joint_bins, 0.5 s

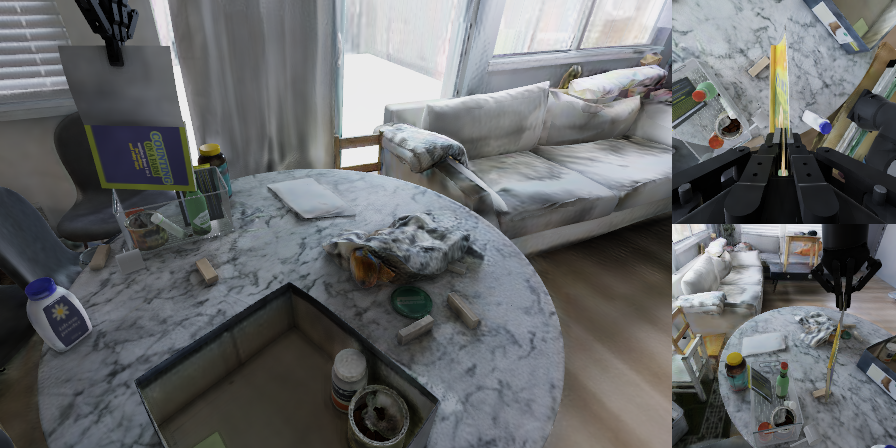R joints -174 -82 67 -61 -96 66, 459 158 453, -22 -14 -97, -83 -50 26, 3. Camera 136 -506 562, 68 47 -57, 57 -82 1

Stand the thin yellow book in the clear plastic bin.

159 196 34 152 126 117 0
